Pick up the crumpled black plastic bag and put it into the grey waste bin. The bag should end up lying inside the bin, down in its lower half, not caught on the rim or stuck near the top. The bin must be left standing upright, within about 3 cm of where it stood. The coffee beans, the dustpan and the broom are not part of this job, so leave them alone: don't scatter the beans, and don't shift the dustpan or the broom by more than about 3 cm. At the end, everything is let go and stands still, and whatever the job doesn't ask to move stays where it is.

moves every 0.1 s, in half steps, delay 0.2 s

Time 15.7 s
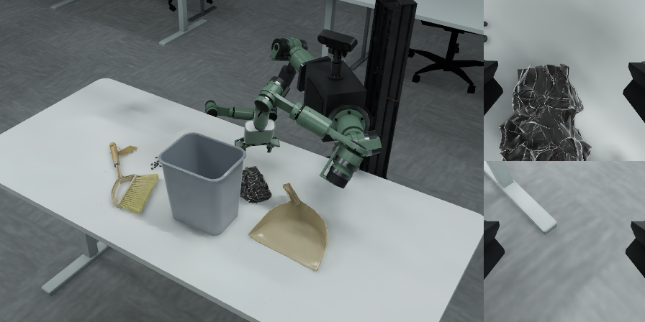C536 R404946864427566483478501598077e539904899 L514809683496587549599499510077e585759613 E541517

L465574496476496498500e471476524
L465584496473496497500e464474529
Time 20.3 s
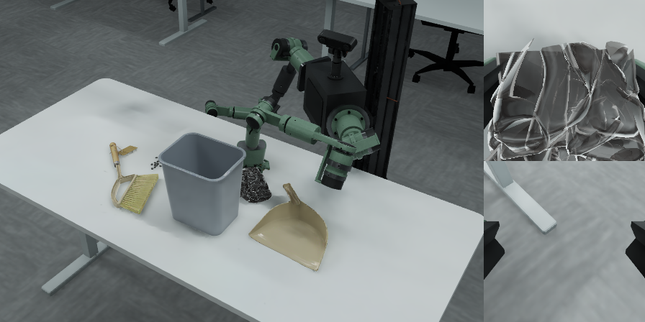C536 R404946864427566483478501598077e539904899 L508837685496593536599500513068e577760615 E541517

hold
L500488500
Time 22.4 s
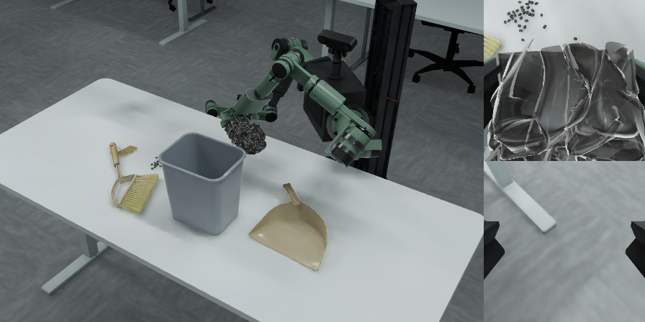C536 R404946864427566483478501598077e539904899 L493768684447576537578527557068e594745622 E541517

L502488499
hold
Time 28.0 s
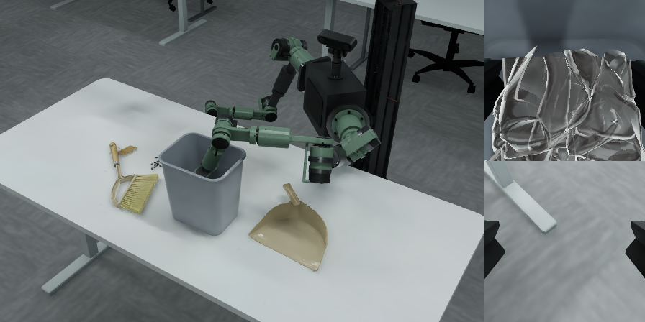C536 R404946864427566483478501598077e539904899 L456834643465591523555500584073e562760622 E541517

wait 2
L496468501502500506500e512496496
L489384498507500522500e538490487
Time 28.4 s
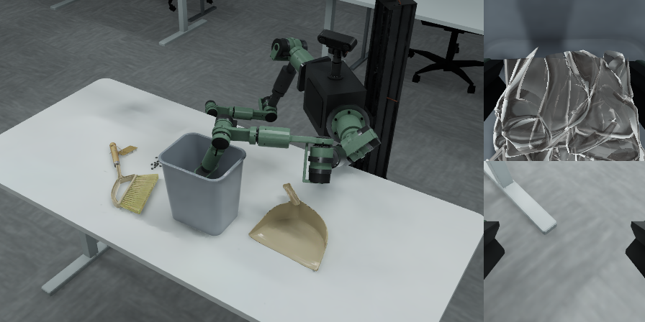C536 R404946864427566483478501598077e539904899 L456834643465591523555500584073e562759622 E541517

L492290499514500539500e569486476
L511238494520502550500e585492470
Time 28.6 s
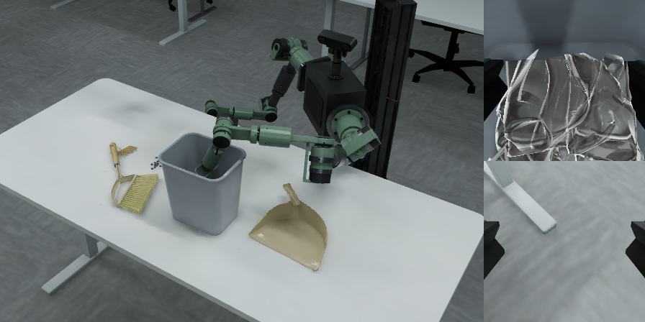C536 R404946864427566483478501598077e539904899 L455824643460588524555502584073e566759621 E541517

L537228490519502553500e587502466
L552276489518502544500e570510473
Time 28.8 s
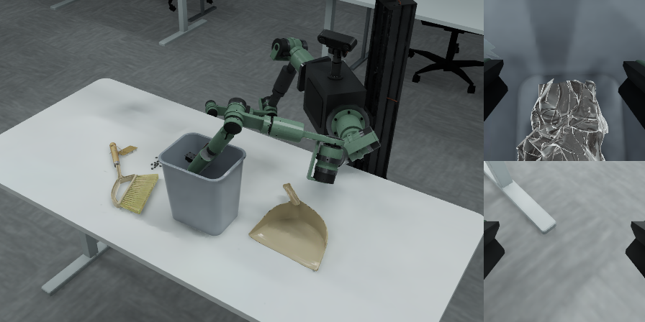C536 R404946865427566483478501598077e539904899 L455796643444577531554506584073e574758618 E541517

L500500500500500500500
L500500500500500500500
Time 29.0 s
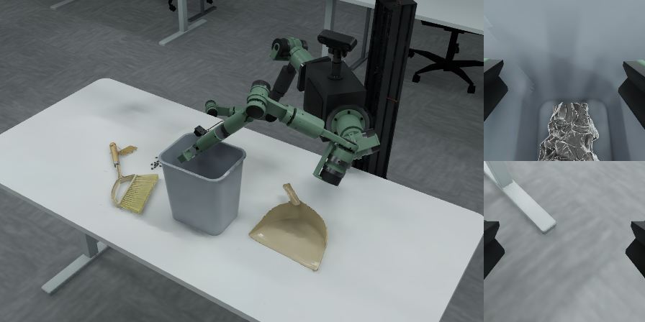C536 R404946864427566483478501598077e539904899 L460770641432564536554510584073e580758615 E541517

L514460495503500508500
L507468500502500506500
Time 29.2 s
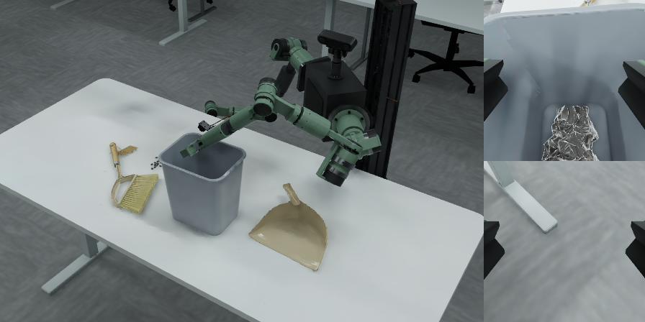C536 R404945864427566483478501598077e539904899 L459776641435567535554509584073e582758615 E541517

hold
L506486501502502503500e505502496
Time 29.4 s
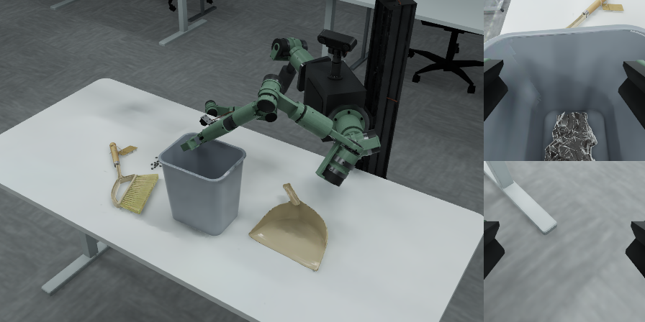C536 R404945864427566483478501598077e539904899 L460770641432564535553510584073e582758615 E541517

L514460499504502509500e512506493
L516456498503500510500e514506492
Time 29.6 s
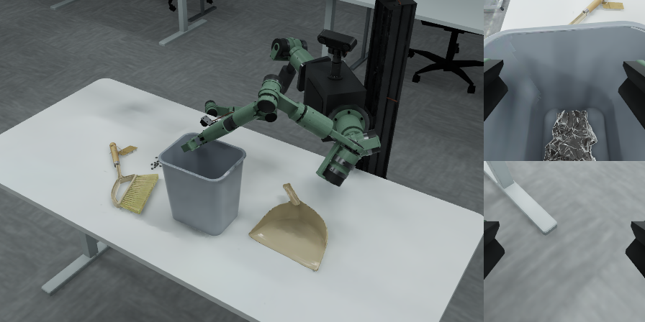C536 R404945864427566483478501598077e539904899 L461770641432564536553510584073e583758614 E541517

L507476500e508502497
L502494499
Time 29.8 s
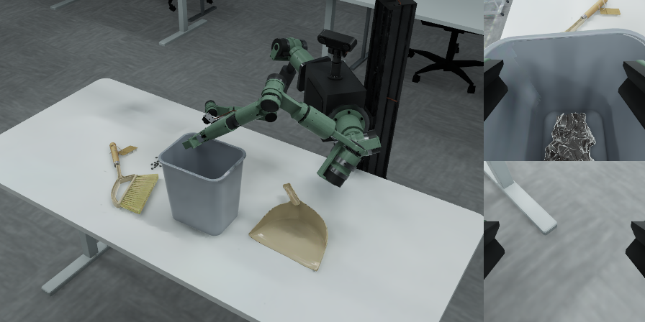C536 R404945864427566483478501598077e539904899 L462765640429560537553511584073e584759614 E541517

hold
hold
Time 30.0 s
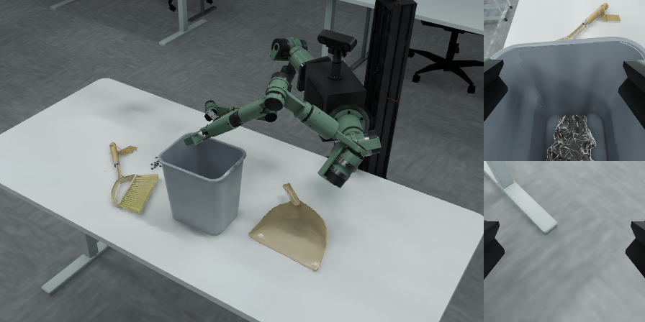C536 R404945864427566483478501598077e539904899 L463764640429560537553511584073e585759613 E541517

hold
hold
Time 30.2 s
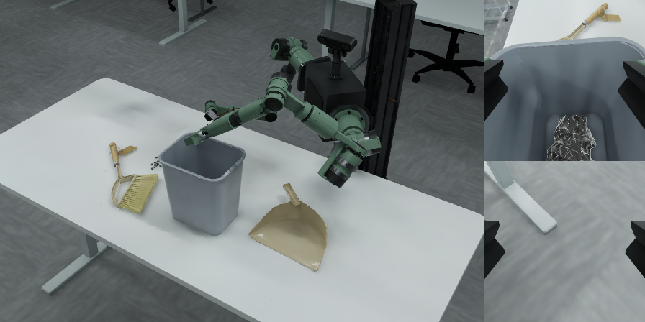C536 R404945864427566483478501598077e539904899 L463764640429560537553511584073e585759613 E541517

hold
hold
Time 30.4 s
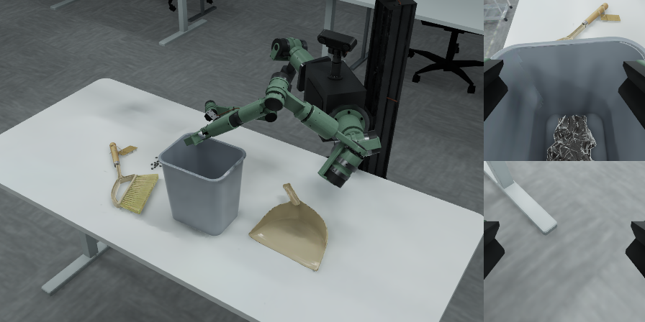C536 R404945864427566483478501598077e539904899 L463764640429560537553511584073e585759613 E541517

hold
hold
